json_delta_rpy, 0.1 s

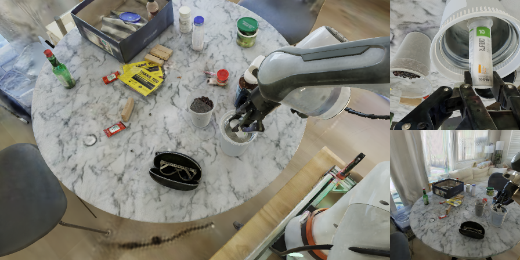R 363 -37 162, 24 42 -87, -86 51 1, 29. Camera 163 288 844, 34 -29 -89, -65 -76 0

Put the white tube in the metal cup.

{"arm": {"position": {"x": -0.1, "y": -0.1, "z": -4.2}, "grip": 0.00}}
